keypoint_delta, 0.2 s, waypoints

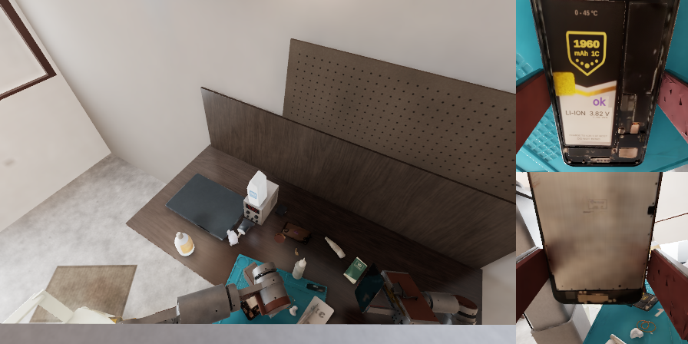R 309 739 176, -99 -15 4, -2 33 94, 65. L 22 951 218, -1 100 1, 58 1 -82, 67. Base. Camera 981, 1 76 64, 100 -1 0

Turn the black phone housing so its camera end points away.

R500500500500504510500497490 L500501493502499515499499484 B500500500
